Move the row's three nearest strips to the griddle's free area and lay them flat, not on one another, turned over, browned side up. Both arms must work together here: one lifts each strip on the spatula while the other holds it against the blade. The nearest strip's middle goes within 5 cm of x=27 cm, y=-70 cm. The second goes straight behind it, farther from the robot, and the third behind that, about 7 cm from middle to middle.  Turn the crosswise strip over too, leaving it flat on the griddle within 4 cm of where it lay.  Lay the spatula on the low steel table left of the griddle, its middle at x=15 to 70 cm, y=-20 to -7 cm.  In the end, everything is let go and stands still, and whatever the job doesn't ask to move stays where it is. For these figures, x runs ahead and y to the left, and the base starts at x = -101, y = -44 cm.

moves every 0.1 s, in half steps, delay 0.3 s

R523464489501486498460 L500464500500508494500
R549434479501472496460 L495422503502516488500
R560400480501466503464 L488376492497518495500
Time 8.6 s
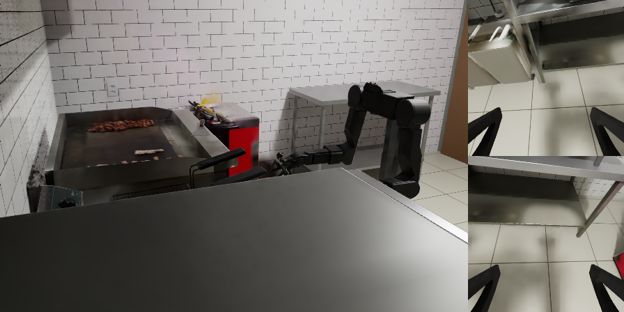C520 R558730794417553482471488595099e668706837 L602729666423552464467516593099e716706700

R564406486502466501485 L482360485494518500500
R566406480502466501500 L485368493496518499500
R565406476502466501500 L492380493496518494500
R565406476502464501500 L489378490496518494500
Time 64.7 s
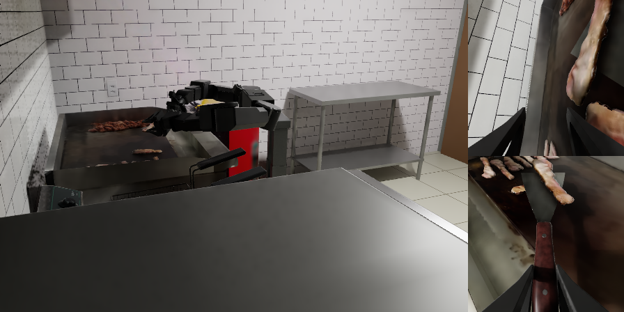C520 R421637755466556424408496538024e459609866 L403627696408522533530593521046e498591628

L499514480492510513500
L500512488490514517500
L499520482492510513500
L499518480497502506500e510522489
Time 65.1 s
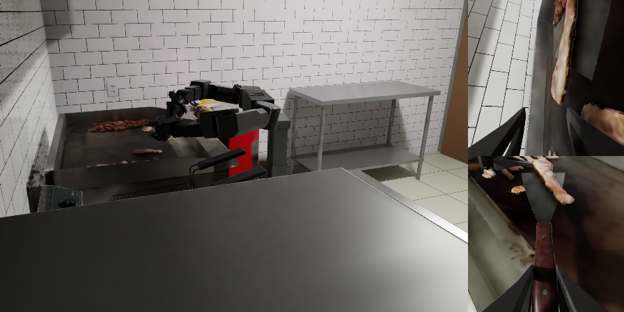C520 R421637755466556424408496538024e459609866 L405631698412516544523597512046e498596626

L497510477e512518490
L501500482
L500496484
L503498482
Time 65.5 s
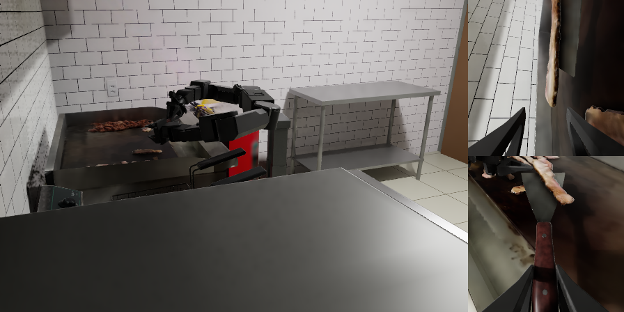C520 R421637755466556424408496538024e459609866 L404633698414512550517598506046e498598626

L503500482
L502500488
hold
hold
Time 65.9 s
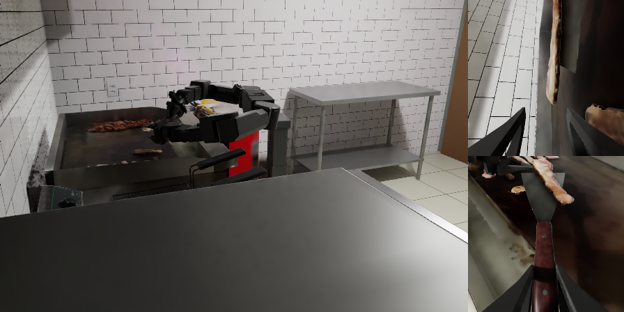C520 R421637755466556424408496538024e459609866 L404633697414511549516598506046e498599625

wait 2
L490508513502498498500
L478512527502494498500
L475512547
L478504568502502500500
L487498547504502501460
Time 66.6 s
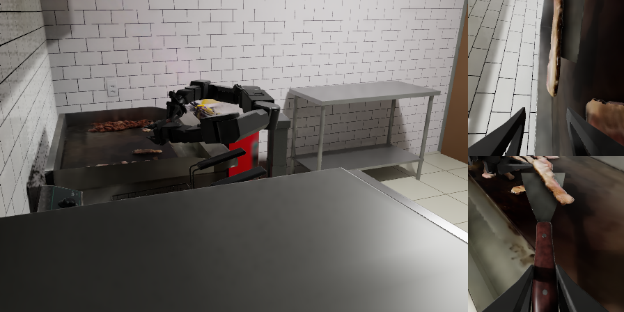C520 R421637755466556424408496538024e459609866 L403634695412511546516598507046e498600625

L496502528502504498460
L497502510502502498470
L497500510502502498490
L497500510502502498494
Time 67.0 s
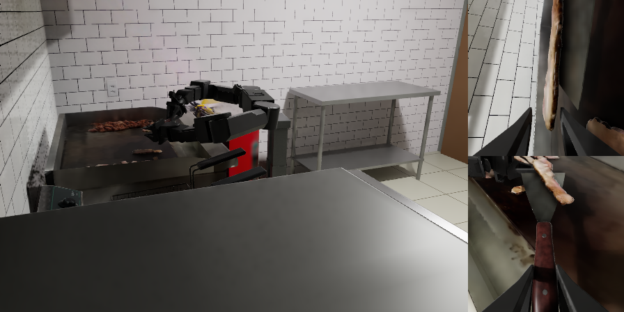C520 R421637755466556424408496538024e459609866 L400634702411511545515598508021e492600629

L497500510500502498494
L499500510500502500494
R499506522 L497494506
R498510544 L496492499
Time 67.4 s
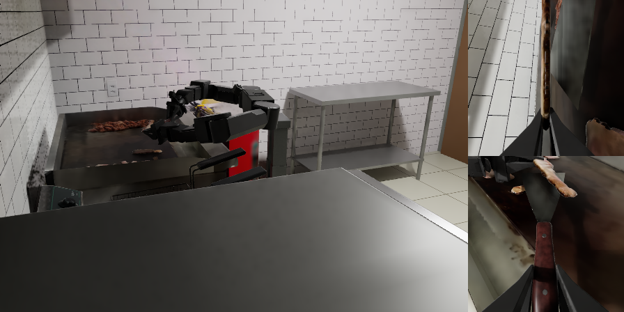C520 R421637755466556424408496538024e459609867 L400635702411511545516598508007e491600629

R490510571503506496490 L494486499497496493495
R487508577505506495490 L495478503492492489495
R485504579505506495490 L496460514489494490495
R484500552503506496490 L502468516493498495495
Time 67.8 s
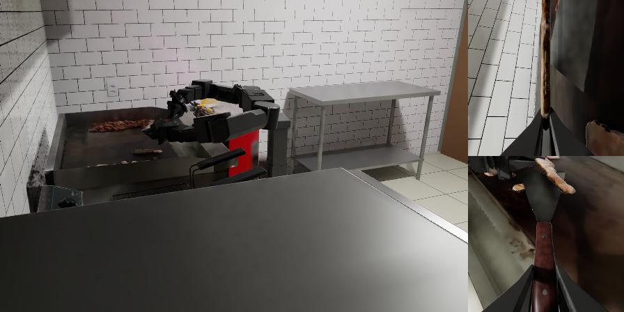C520 R422637758467556424407495536024e462609869 L400635703412511546517598508007e491600629

R484492552503506496490 L504472515493498495495e501482506
R491488559503504496490 L504480513490494488495e501478508
R483482580504508499490 L501464518492496489495
R481488560502508498490 L501466518495500495495
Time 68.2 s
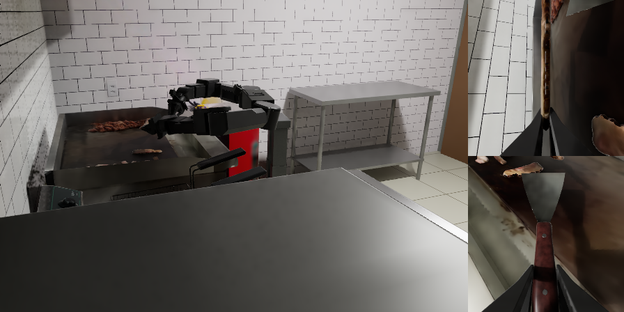C520 R420638773467559427408497539024e472609877 L398631702410521539524597505007e491595631

R482484554500506500490 L500470512493498495495
R493484560502502498490 L499480506490492488495
R485478579504508499490 L495464509489492490495
R481482560500508498490 L495472507493496495495
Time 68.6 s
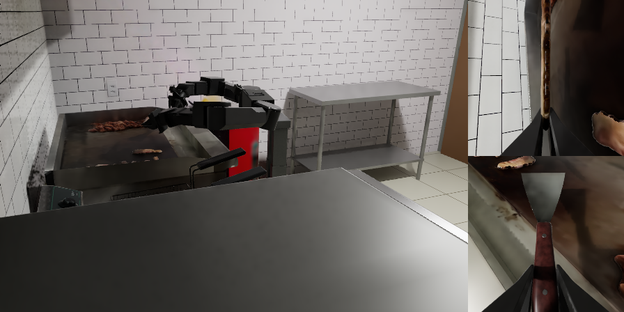C520 R420636785468562428408499540024e481608883 L399628704412533533535594500007e490589633

R484482552500506498490 L493472505493496495495
R491482561 L495476503490492488495
R488474573502506500490 L493464507489492490495
R483480560500508498490 L495470507493496495495
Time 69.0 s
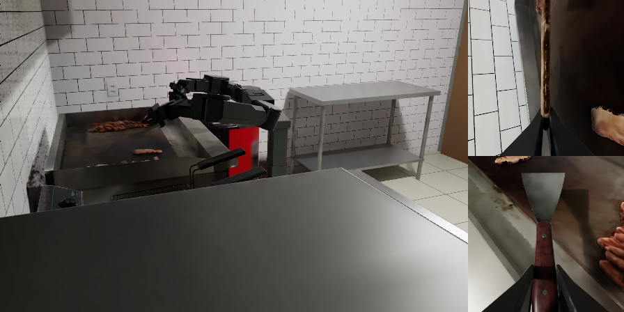C520 R419633796468564430409500541024e487607886 L398625705413542527543590497007e489583636

R488482545 L494478501494496497495
R492486539502502498490 L498484500493494493495
R490484541 L495480503493496495495
R489484535 L495480503494498497495
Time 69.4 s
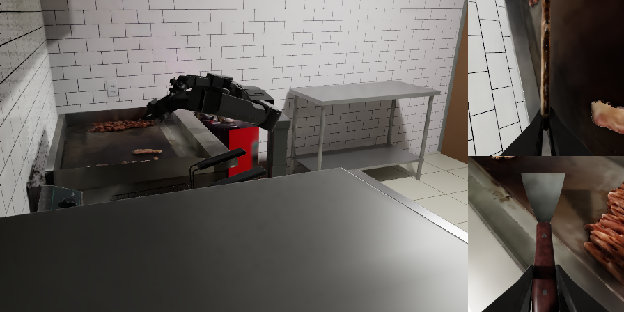C520 R419629807469566431409500541024e493607888 L398621706416550520550586494007e488578640

R492488527 L496486499496496497495
R495492523 L498488500496496497495
R495492520500504500490 L500490502
R495492520 L498490502496498499495
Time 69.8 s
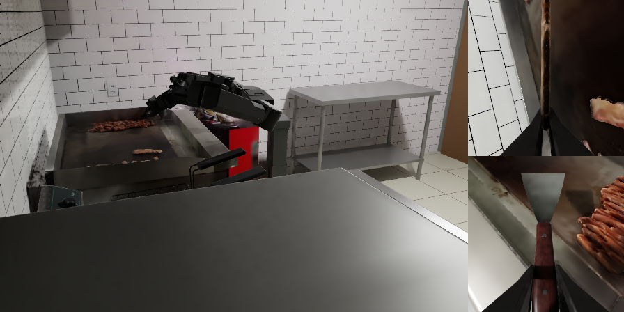C520 R418627813469567432409500542024e495606889 L398619707418554516554584492007e488575643

R495492518 L498492498
R493492519 L500490500496498497495
R494494515 L500492498
R495494509 L498492500
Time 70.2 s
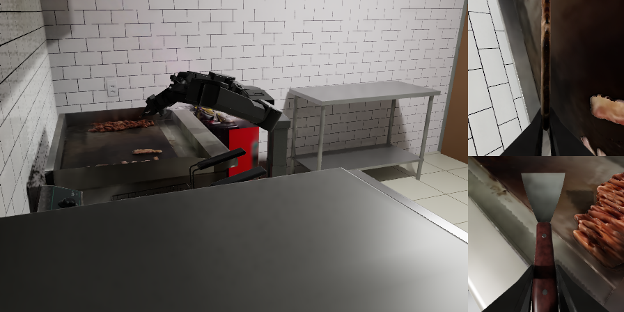C520 R418626816469567433409500542024e496606890 L397618707418556514555583492007e487573644

R497498506
R497498504
R497498504
R497498504
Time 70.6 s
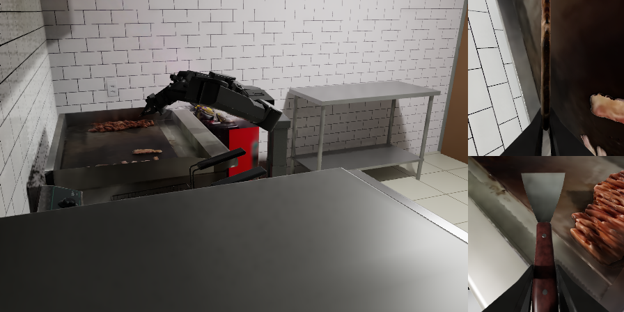C520 R418625818468567433410500543024e497606890 L397617707419557513557582492007e487572645

hold
hold
hold
hold
L500500500463528507495
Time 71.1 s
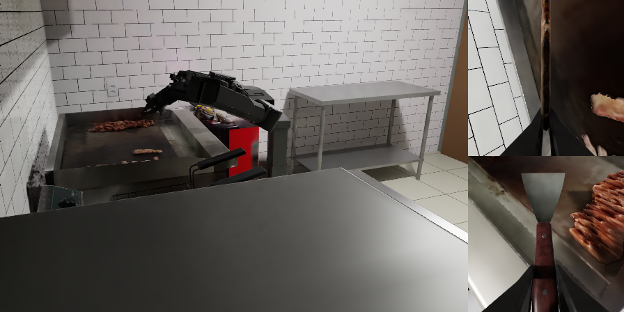C520 R417625818468567433410500543024e497606890 L397617707419557513556582492007e487571646

R500502500 L500500500424556511495
L498494500413558514495
L498492502413558516495
L505506505414560510495e499480520
L513512508412564510495e500486514
L518518517416564508495
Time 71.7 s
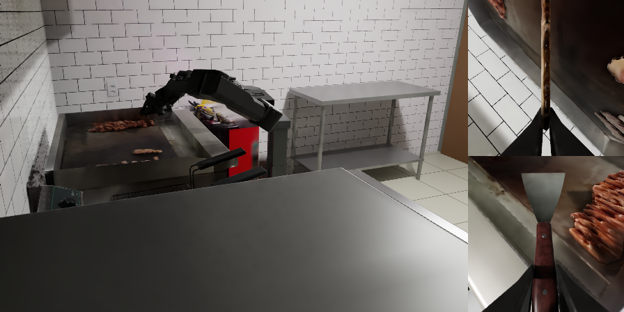C520 R417625818468567433410500543024e497606890 L397616707418556513538570439007e488565650

L521526511412562506495
L517518508408564509495e510470526
L512516500410560509495e508484515
L514526500416558506495
